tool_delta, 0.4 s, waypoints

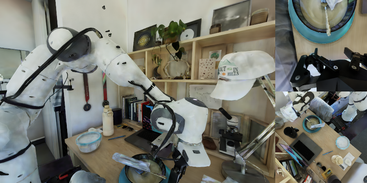R 159 413 398, -8 99 15, 67 -5 74, 88. Camera 500, 0 12 99, 100 1 0

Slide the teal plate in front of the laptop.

R487487504505501500501
